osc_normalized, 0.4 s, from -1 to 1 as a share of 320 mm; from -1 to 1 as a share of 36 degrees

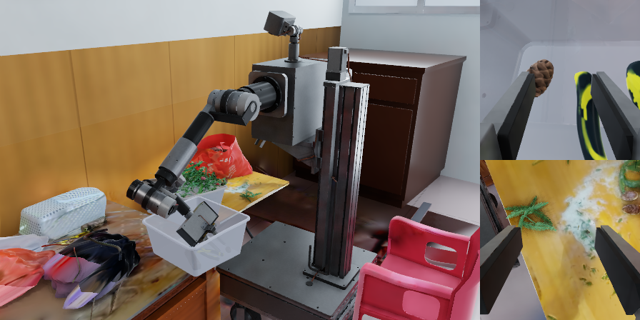R 350 -307 223, 24 50 -83, 90 -43 0, 41. L 84 360 42, -62 -30 -72, -6 94 -34, 31. Camera -795 1445 896, 55 -76 -34, -81 -59 0

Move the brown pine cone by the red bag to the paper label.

[0.000, 0.000, 0.000, 0.000, 0.000, 0.000, 0.00, 0.145, 0.060, 0.185, 0.099, 0.001, -0.051, 0.25]
